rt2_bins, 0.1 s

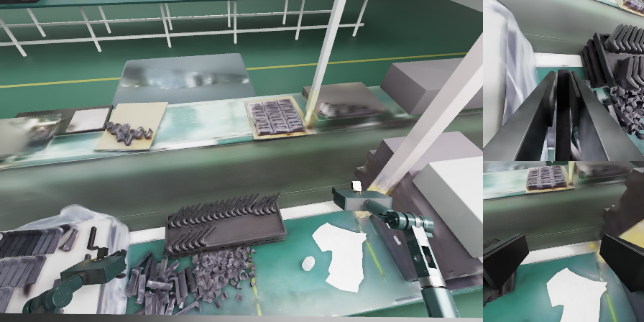R 606 -401 269, 76 2 -65, 1 -100 -1, 80. L 394 427 168, 68 -17 -72, 2 -97 25, 12. Base. Camera 109 2 1003, 66 0 -75, 1 -100 1

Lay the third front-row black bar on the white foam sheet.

0 128 128 128 128 128 128 0 106 155 129 137 129 139 255 128 128 128
